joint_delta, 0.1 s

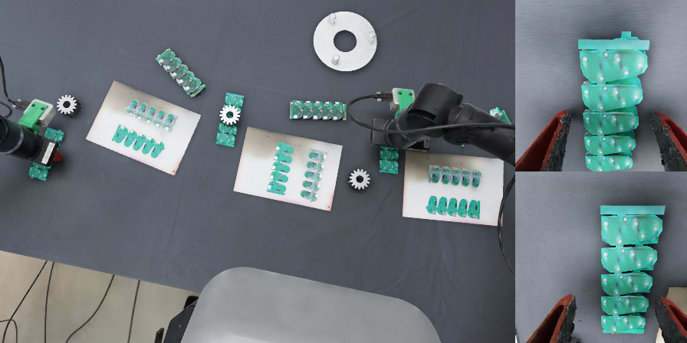R joints 22 149 -82 -18 -83 65, 447 -179 34, 0 0 -100, 7 -100 0, 49. L joints -12 102 -74 16 63 -24, 309 516 15, 0 1 -100, -15 -99 -1, 55. Camera 213 51 919, 15 3 -99, 17 -98 0

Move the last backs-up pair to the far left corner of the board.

R505495596488467612513 L502501499501499498498
